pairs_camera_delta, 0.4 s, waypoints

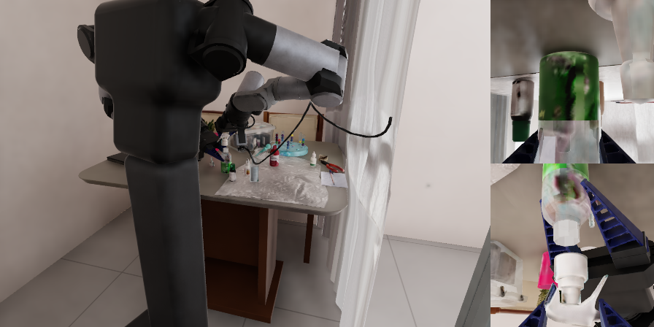R -81 -111 1116, -29 45 85, -91 14 -38, 40. L -80 -20 1155, 66 71 -24, 58 -28 76, 42. Camera 442, 0 -94 -35

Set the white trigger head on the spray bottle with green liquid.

R: position x=+1 y=+3 z=+3 rotation rx=+0.1 ry=+0.0 rz=-0.2 grip=-40 | L: position x=+0 y=+0 z=+0 rotation rx=+0.0 ry=-0.1 rz=-0.1 grip=-42
